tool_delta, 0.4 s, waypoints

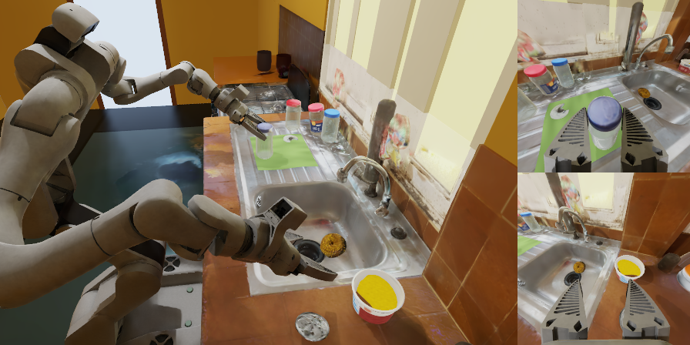R 127 559 477, 65 66 38, 50 0 -87, 110. L 30 588 1155, 80 56 -21, -26 0 -97, 82. Camera 858, 0 56 83, 100 0 0

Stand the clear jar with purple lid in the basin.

R499500500500501500501 L519507492500500500459
